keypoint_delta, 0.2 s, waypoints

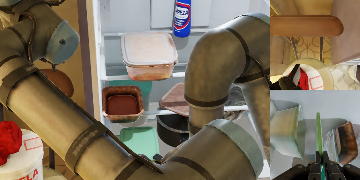R 70 967 1011, -75 0 66, -1 -100 0, 7. L -245 585 927, -5 88 47, 100 2 7, 88. Camera 1096, 0 57 82, 100 0 0

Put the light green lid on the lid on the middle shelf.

R560479470500495500500509500
